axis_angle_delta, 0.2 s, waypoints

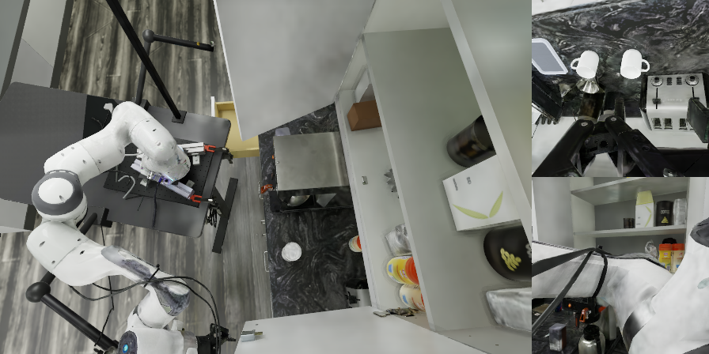R 429 -619 433, 62 -10 -78, 0 99 -12, 61. Camera 491 -353 1421, -6 30 -95, 98 19 0

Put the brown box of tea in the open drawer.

position: 4.9 1.1 4.8; rotation: 0.06 -0.90 0.43 11.5; gripper: 2.0
